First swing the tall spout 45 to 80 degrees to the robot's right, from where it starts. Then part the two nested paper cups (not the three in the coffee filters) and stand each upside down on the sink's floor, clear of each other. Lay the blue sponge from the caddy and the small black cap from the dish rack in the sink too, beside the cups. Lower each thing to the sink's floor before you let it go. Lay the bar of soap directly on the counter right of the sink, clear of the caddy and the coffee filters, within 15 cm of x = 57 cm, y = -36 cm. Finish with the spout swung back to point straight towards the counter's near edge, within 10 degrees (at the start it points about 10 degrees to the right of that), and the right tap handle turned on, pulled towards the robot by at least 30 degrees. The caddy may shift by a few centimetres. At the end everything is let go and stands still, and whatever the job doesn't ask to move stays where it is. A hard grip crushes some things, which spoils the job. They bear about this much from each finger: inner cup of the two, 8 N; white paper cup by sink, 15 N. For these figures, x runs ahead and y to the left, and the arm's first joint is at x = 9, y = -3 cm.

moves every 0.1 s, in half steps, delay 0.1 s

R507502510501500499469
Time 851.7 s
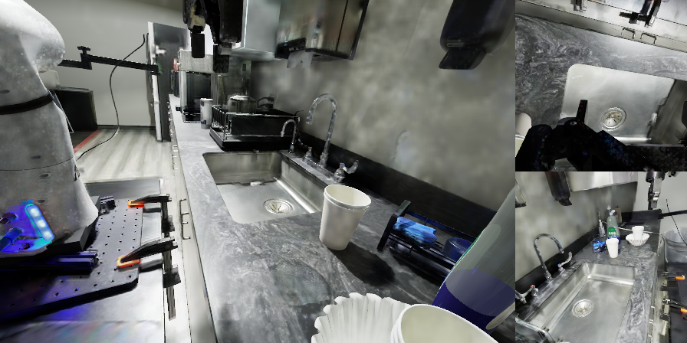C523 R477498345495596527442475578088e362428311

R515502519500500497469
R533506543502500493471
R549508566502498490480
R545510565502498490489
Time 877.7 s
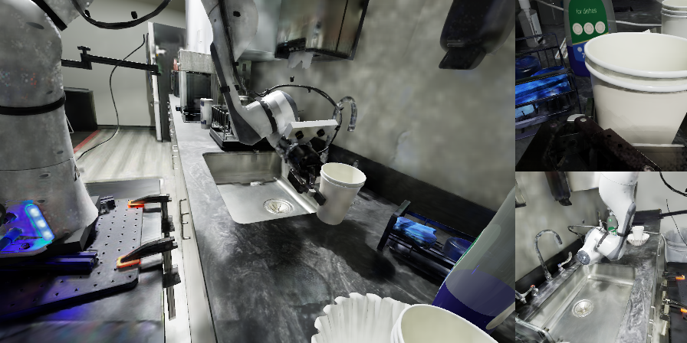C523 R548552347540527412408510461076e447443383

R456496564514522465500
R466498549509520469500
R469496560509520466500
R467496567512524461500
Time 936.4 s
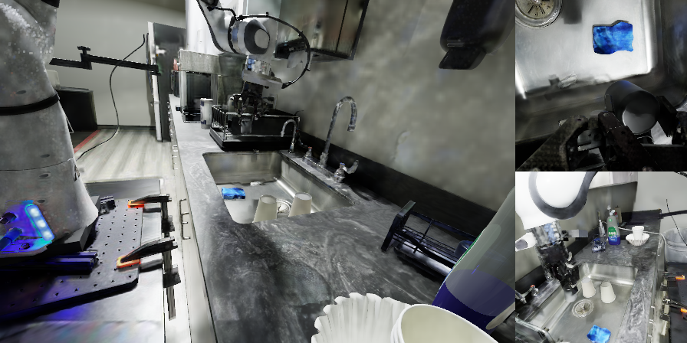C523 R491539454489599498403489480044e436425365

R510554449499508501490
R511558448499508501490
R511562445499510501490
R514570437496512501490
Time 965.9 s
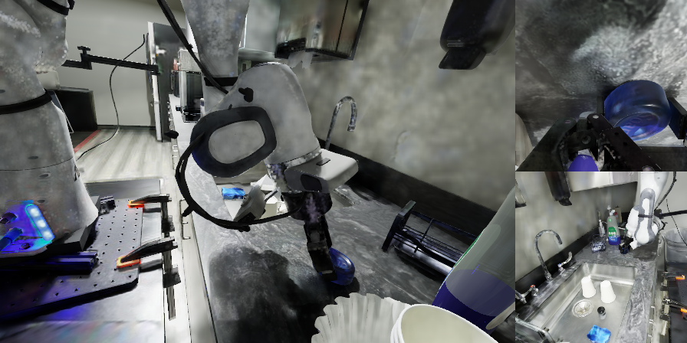C523 R540574320545589487521503598059e455431344

R496508501500500503521
R496506501500500503521
R500500500501500501515
R504480502501500501506
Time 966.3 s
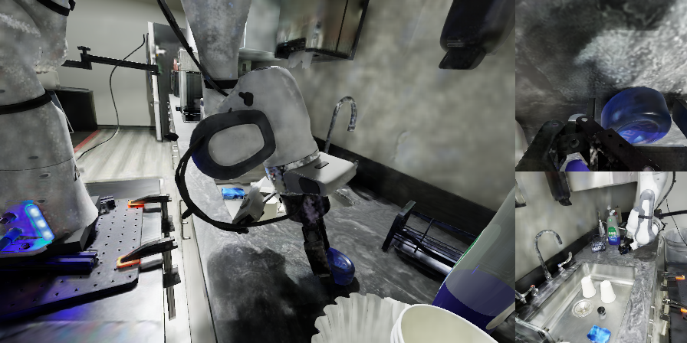C523 R539575320544589487521504598077e455432344

R504462502501500504500
R504426507505500511500
R503390514507500519500
R500344517511498523500
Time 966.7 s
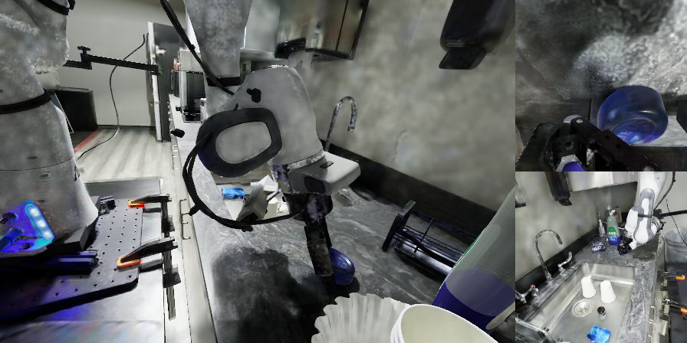C523 R540574322540591488520504598080e453430342

R494358508507498516500
R487342510507496519500
R478348521507492521500
R482348542508486526500
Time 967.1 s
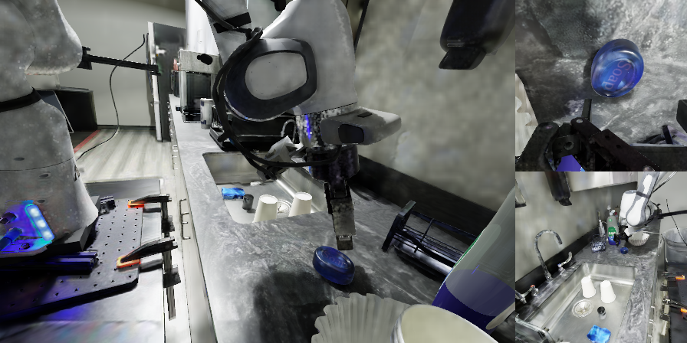C523 R543556323532595492521501598080e439421334

R493356573507474519476
R498370596507466513476
R499402603504462507478
R499428603504460504488
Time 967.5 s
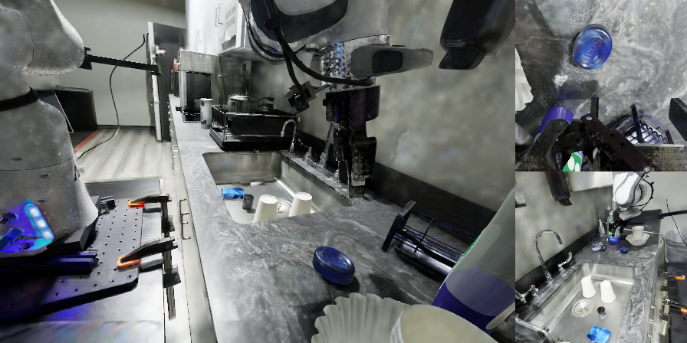C523 R544537333524597496511501599064e428416335

R501444599503460503500
R498458576503468503500
R500456575504468502500
R501454579503468500500
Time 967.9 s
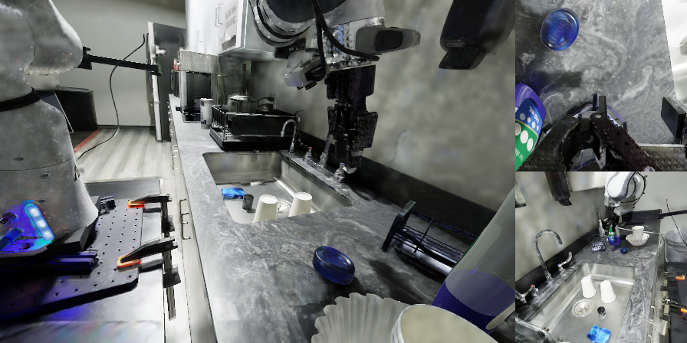C523 R546531346524597500495501600056e425415337

R504448588503464500500
R500454575503470500500
R501454579504468502500
R504454582506466500500
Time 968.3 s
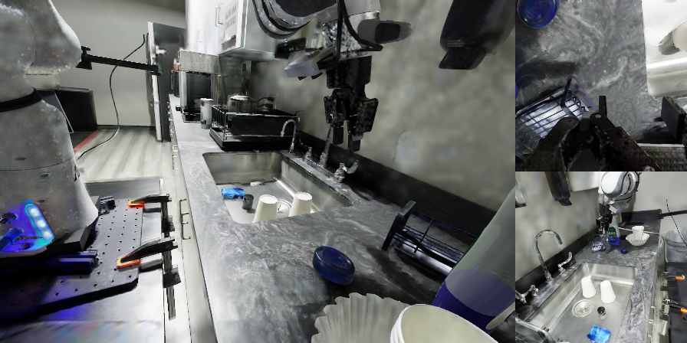C523 R548526357525597504481501598056e425415339

R508450589504464499500
R505460572504470499500
R511464575506468497500
R518466580507466496500
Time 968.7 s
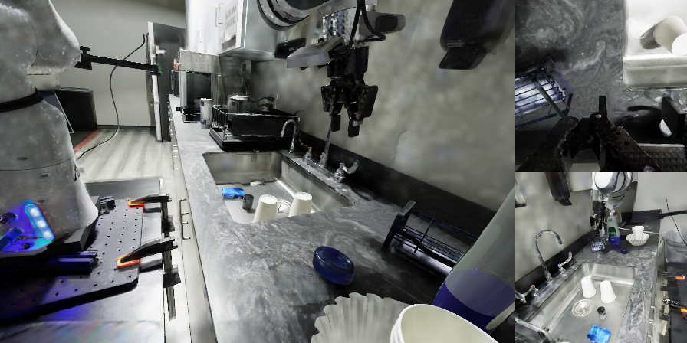C523 R551520369526596508466501594056e426415340

R522464581509464495500
R533464587513460490500
R540466589516458488500
R541470577514462486500
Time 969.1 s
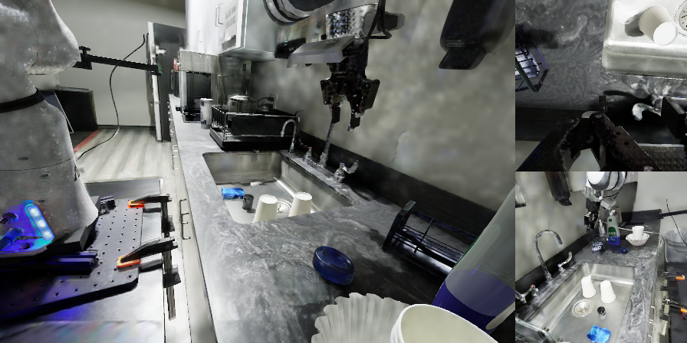C523 R554517378528595515453500588056e428416341

R549470578515462483500
R553470582516462479500
R551470576515464481500
R553470579516464479500
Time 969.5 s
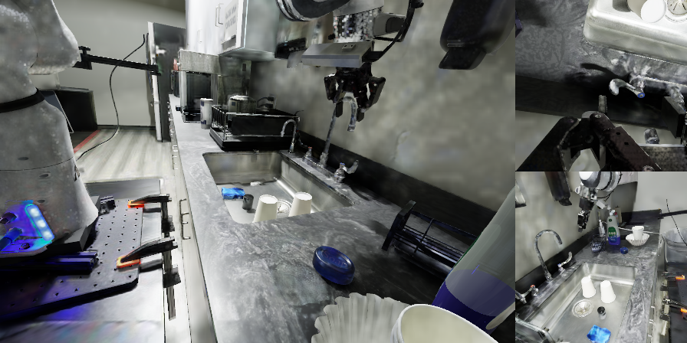C523 R561514389530592527438497579056e433418343

R556470582516462479500
R551472573515466481500
R552486575513470482500
R552498575513474482500
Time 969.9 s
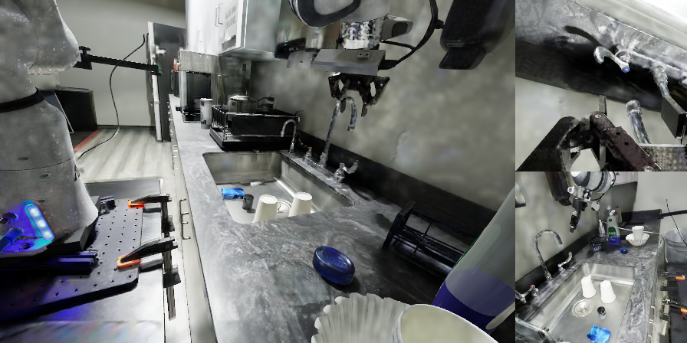C523 R567512400532587537427498568056e439421344

R548504570512478483500
R541514563510484488500
R534518553507488490500
R529516545504492493500
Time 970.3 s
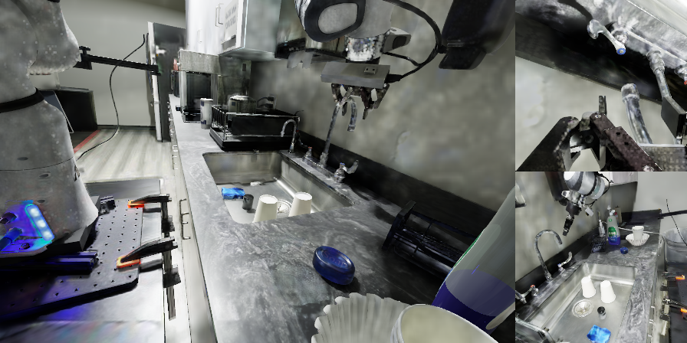C523 R573515409532584544421498561056e446425346

R525510537504492493500
R520504533503494492500
R515498530503494492500
R512498527502494493500
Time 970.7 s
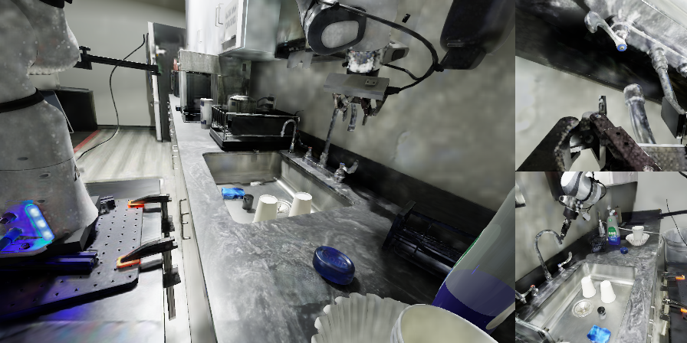C523 R576519413532583546420498560056e450428347

R509496527502494493500
R509498524502496493500
R509498524500496492500
R507496521500496492500
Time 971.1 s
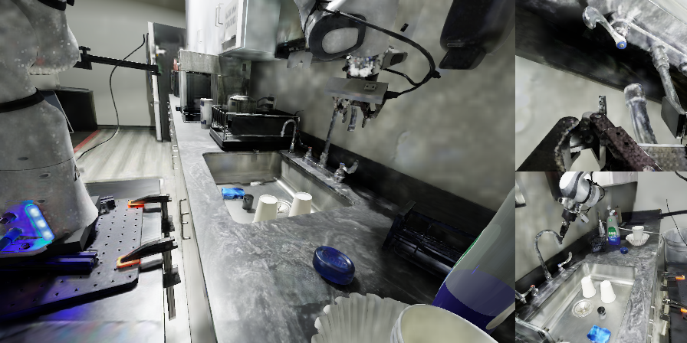C523 R577521415532583546420497560056e452430348

R504492518499496493500
R503488514500496494500
R503486511500496494500
R503486509500496494500
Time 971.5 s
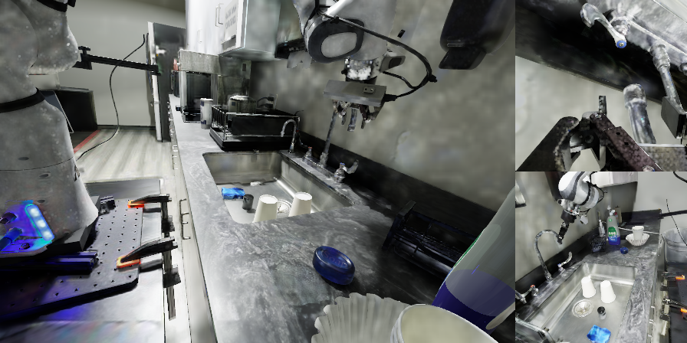C523 R577522416532583546420498559056e453431348

R503486509500496494500
R501488507500496494500
R498492504
R499494501
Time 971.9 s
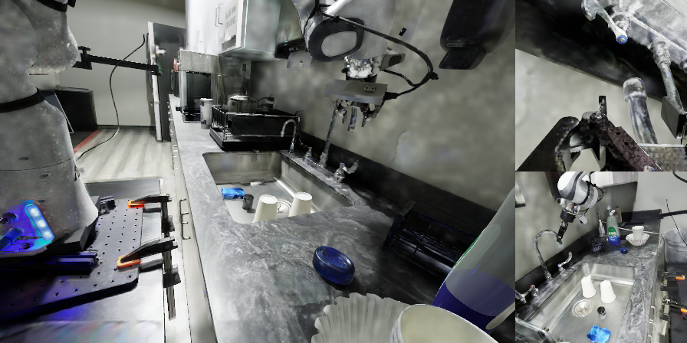C523 R578521417533582547419499558056e453431348

R497496497
R496498496
R496496496
R494496497
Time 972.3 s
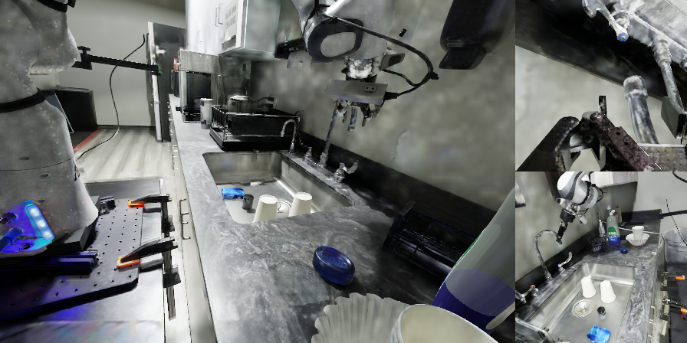C523 R578521418533582547418500558056e453431349

R496498498
R494498500
R494500500
R493502498
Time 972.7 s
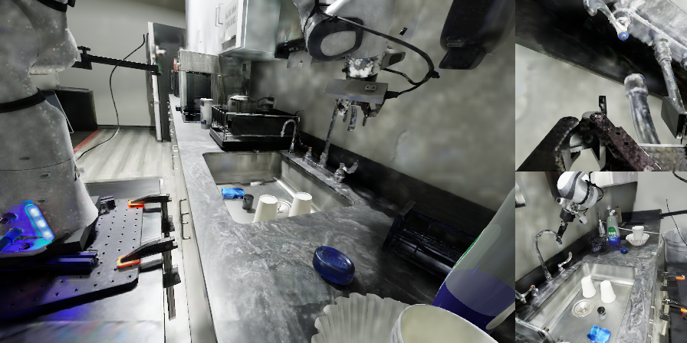C523 R578520418534581547418500558056e453430349

R494502497
R494502497
R497502497
hold
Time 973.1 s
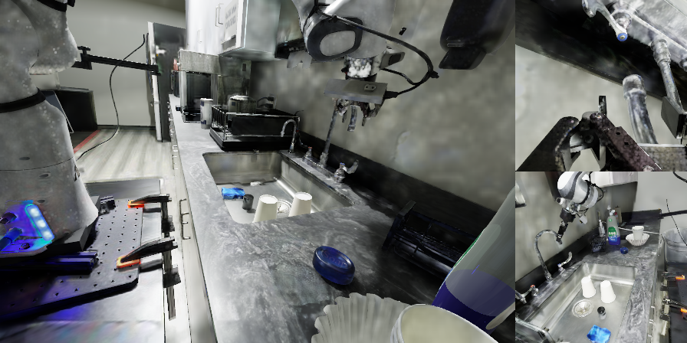C523 R578520417533582547418500558056e453430349

hold
R500500500500500500476
R500500500500500500476
R500500500500500500479
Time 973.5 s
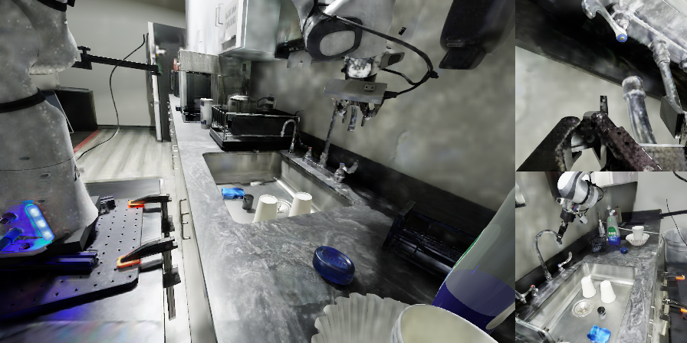C523 R578520417533582547418500558049e452430349

R500500500500500500488
hold
hold
hold
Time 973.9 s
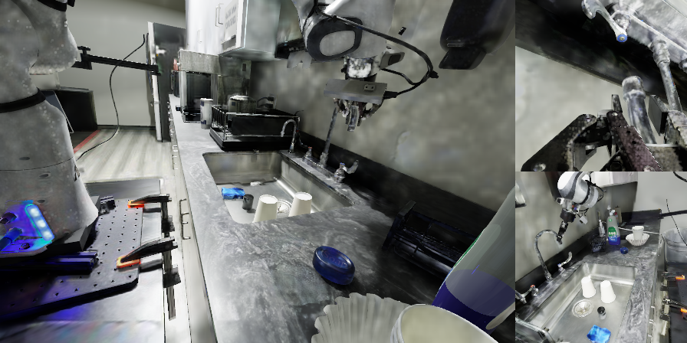C523 R578520417533582547418500558032e452430349

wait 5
R494500500
R489500500499502501500
R472500502499506501500
R455498505497510503500
R430498511496514504500
R413498516494518503500
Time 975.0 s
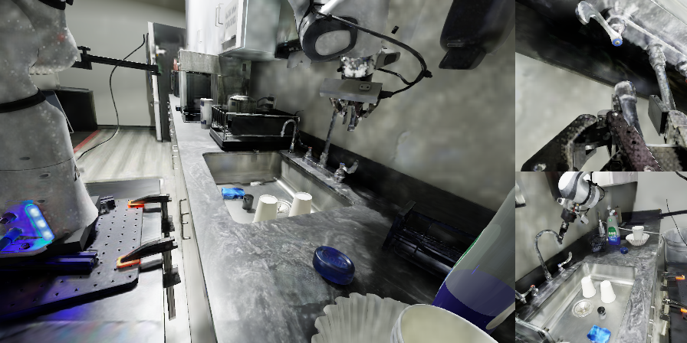C523 R575521417534582546419500559032e450428349

R399498530493518504500
R392498543491518505500
R393498558493518507500
R399496566494518506500
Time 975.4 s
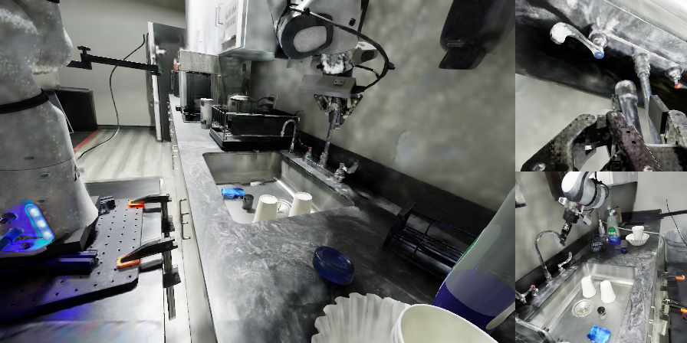C523 R563521420536584540425500566033e442424350

R431496549497514503500
R447496545497514503500
R458498540497512503500
R467498540496512501500
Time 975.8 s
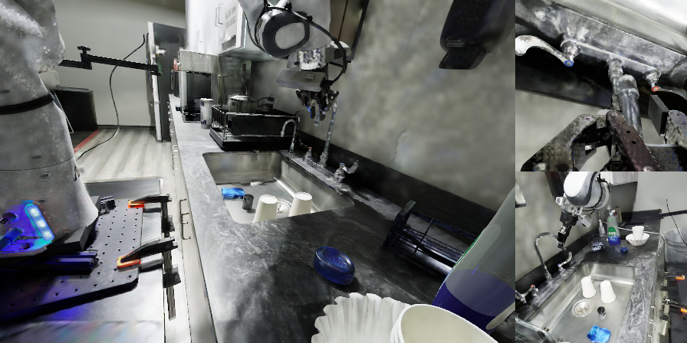C523 R551521428536586537429499571033e435421352

R474498533496510501500
R479498533497510500500
R484498529499508501500
R487498529499508501500
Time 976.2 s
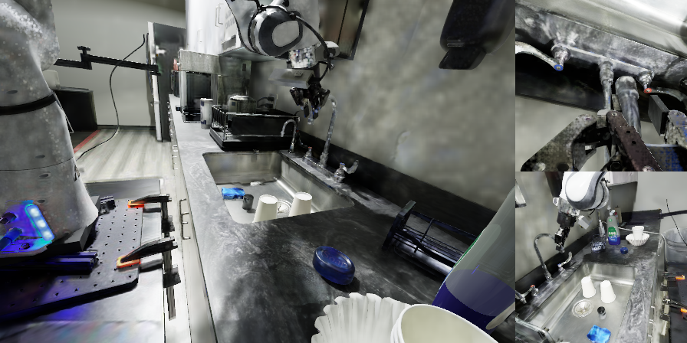C523 R547521432536587534433500574033e434420354

R488498528499506501500
R489498527
R491498522
R492498524497504500500
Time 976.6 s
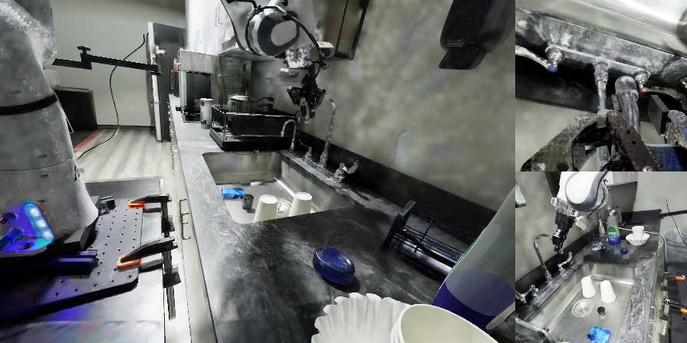C523 R545521435536587533434499575033e433420355

R492498524
R494498522
R497498520
R500498514
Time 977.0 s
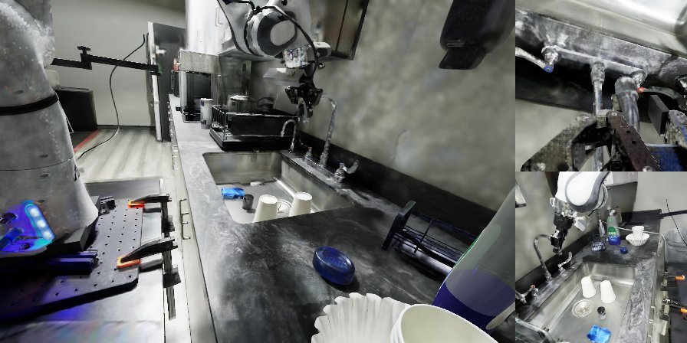C523 R544521437537587532435499576033e433420355

R503498511
R503498511
R503498511
R503498511
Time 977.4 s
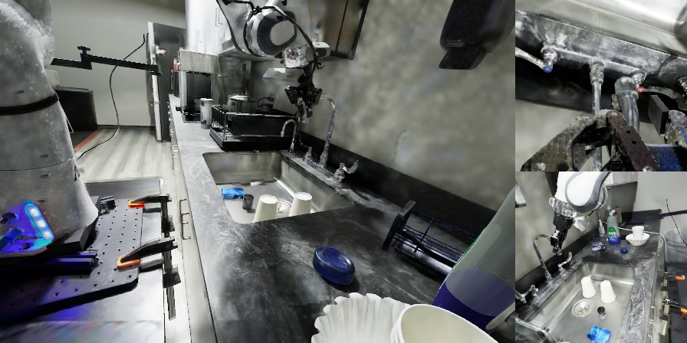C523 R543521437537587531435500576033e433420355

R503498509
R504500507
R504500504
R504502502
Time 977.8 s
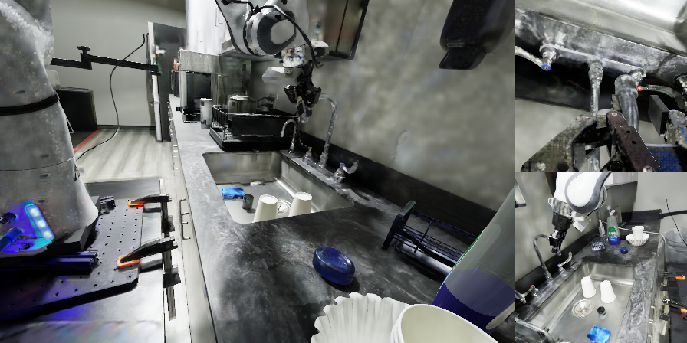C523 R543520438537587531436500577033e432420356

R504504502
R503506500
R501506499
R501506499
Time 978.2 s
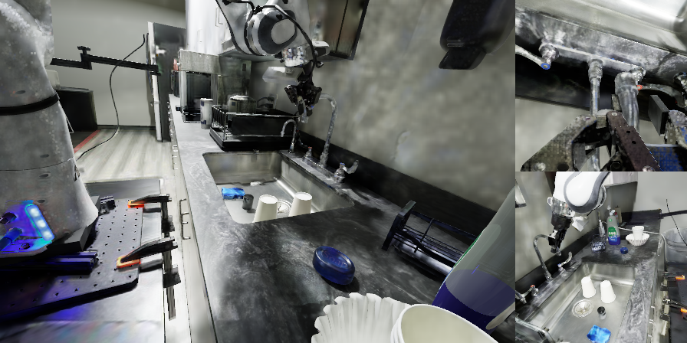C523 R543520439537587531436500577033e433420356

hold
hold
hold
hold
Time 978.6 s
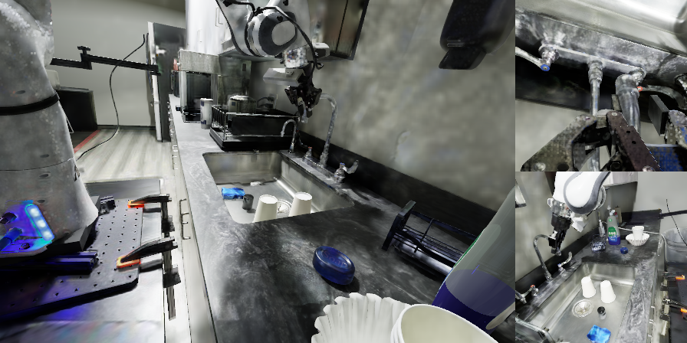C523 R544521439537588531436500577033e433420356

hold
R499498499500502500516
R497498497500502500516
R486488491500502500514
R475480485500500500505
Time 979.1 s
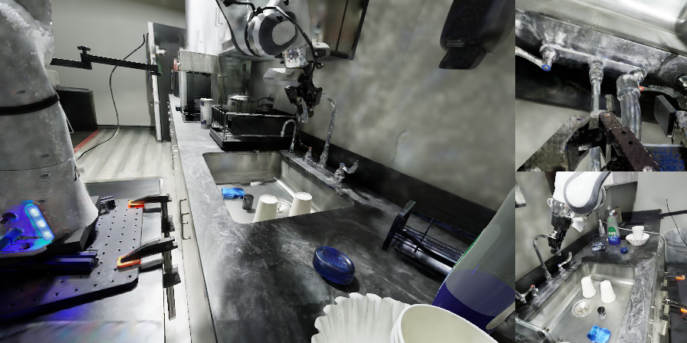C523 R544521438537588531436500577046e433420356

R461470468
R449462446500498500500
R461472421499492501500
R478486402499488501500
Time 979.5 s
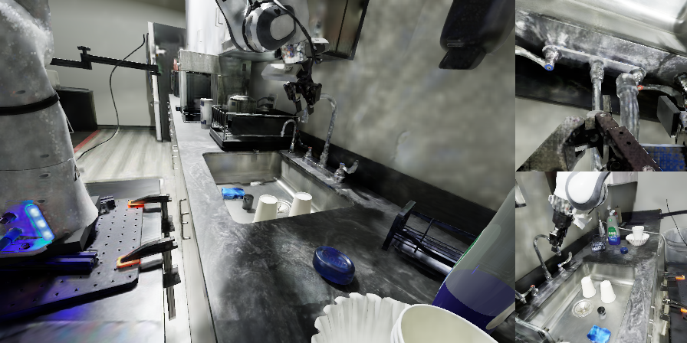C523 R542518436537588531436500577049e430419354

R489494416500488500500
R510510421500486500500
R524524430500484500500
R537532429500482500500
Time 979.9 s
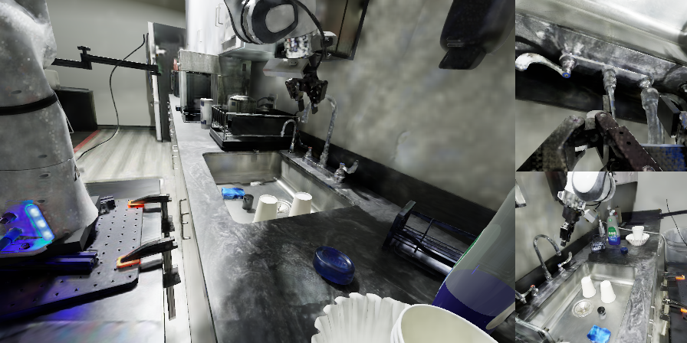C523 R543517424535588532433500574049e427417350

R530526447500486500500
R542530454500486500500
R555532462500484500500
R569538459501482499500
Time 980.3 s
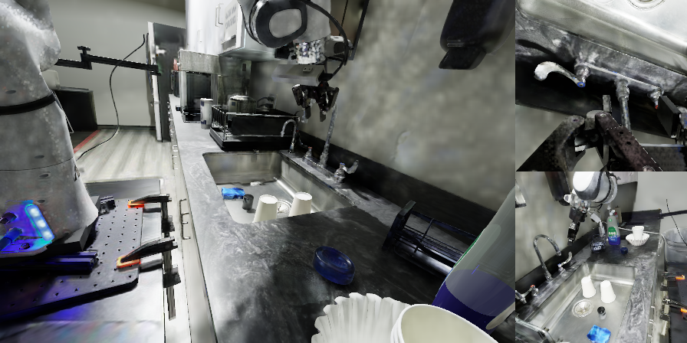C523 R547521415533589533429500570049e430418349

R582544458503480500500
R589548460503480500500
R591548465503480500500
R571536482504484499500
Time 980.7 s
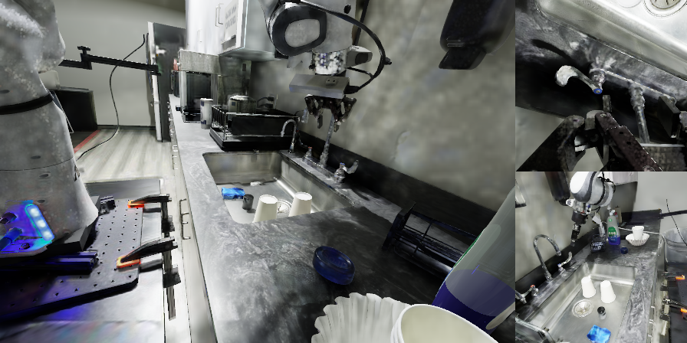C523 R557527408529589534423500564049e438421350

R570536486506484497500
R572538486506484497500
R580542482506482497500
R564532486506486497500
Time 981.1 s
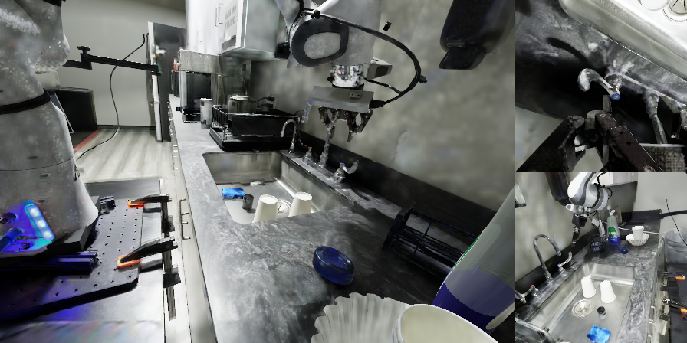C523 R566532403527589536419501559049e447426350

R565544493506488497500
R562552501506488497500
R562556507506488497500
R548544507507490499500
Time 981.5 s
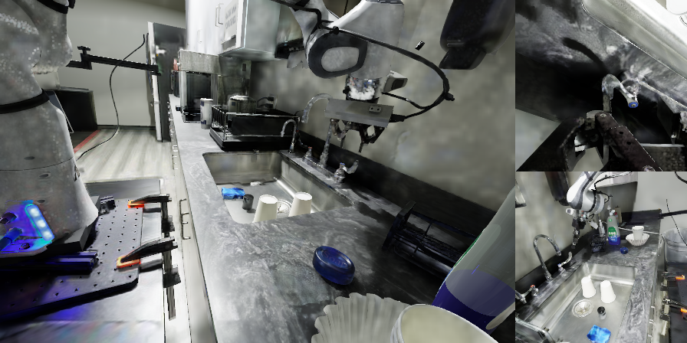C523 R575538401525590537416501555049e455432350

R541542511507492499500
R534536515507494499500
R528534518506496497500
R522530517506496497500
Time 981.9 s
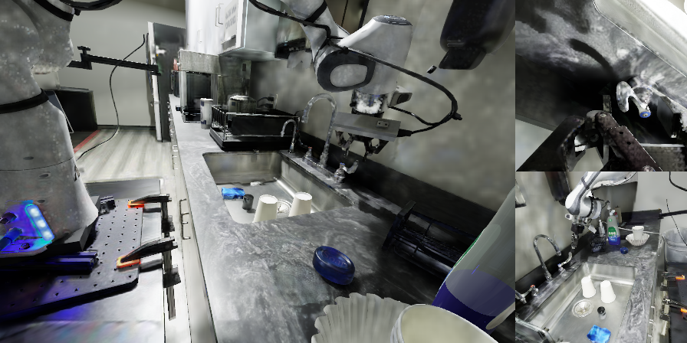C523 R579545402523590537415500552049e461438351

R519528515506496497500
R520522512506496497500
R518520510506498494500
R517518509506498494500
